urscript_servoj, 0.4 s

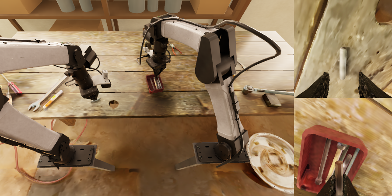R joints 31 135 123 -80 -3 3, 378 -66 66, -7 2 -100, 47 -88 -5, 10. L joints -14 93 57 -54 0 50, 259 246 44, 0 0 -100, -90 -43 0, 35. Camera -83 1 556, 54 -2 -84, -2 -100 1
servoj([0.5468, 2.3601, 2.1469, -1.3947, -0.0508, 0.0442]) # right
rq_move(227) # right
servoj([-0.2424, 1.6177, 1.0000, -0.9502, -0.0029, 0.8716]) # left
rq_move(161) # left

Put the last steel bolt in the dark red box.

servoj([0.6081, 2.2289, 1.8414, -1.1119, -0.0983, 0.4268]) # right
rq_move(255) # right
